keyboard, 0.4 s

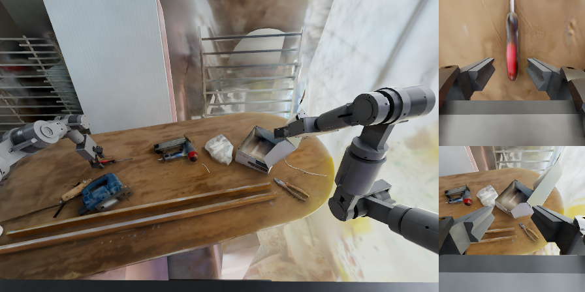R 243 461 501, -6 77 64, 100 0 9, 62. L -660 822 675, -6 98 21, 23 22 -95, 55. Base. Camera 850, 0 72 70, 100 0 0

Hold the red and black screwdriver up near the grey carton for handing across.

R> d1 w1 L> f4
